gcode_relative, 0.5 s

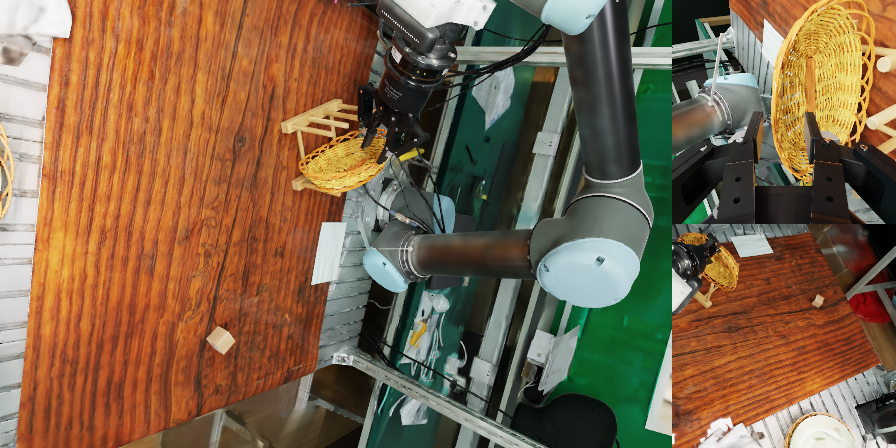R 346 -113 161, -50 68 -54, 19 -51 -84, 36. Camera 988 -68 578, -80 12 -58, -59 -20 78

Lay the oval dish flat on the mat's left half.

G91 G1 X-6.1 Y16.8 Z-4.3 A-5.6 B-0.8 C-1.1 S36.2
